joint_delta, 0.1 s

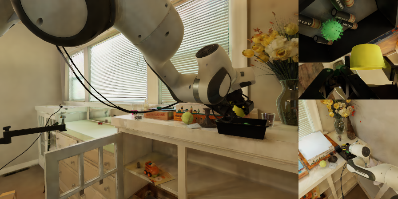R joints -44 54 38 -78 -32 175 24, 886 -208 95, 82 2 -58, 24 89 37, 56. Camera 197 -453 164, 62 78 -3, 78 -62 -2

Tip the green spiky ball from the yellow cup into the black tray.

R471496535487390488307460
